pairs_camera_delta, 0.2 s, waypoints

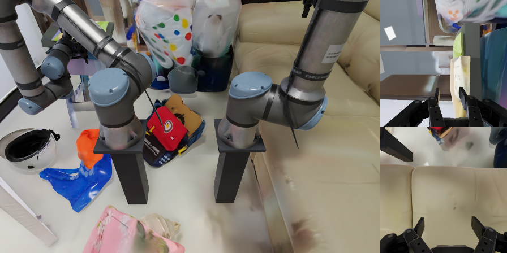R 485 -432 891, -2 73 69, -3 -69 72, 88. L -563 -444 1051, -9 -73 68, -3 69 73, 42. Camera 589, 2 -73 -69

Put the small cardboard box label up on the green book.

R: position x=+0 y=+0 z=+0 rotation rx=+0.0 ry=+0.0 rz=+0.0 grip=+1 | L: position x=-9 y=-38 z=+33 rotation rx=+0.1 ry=-0.1 rz=+0.2 grip=+1
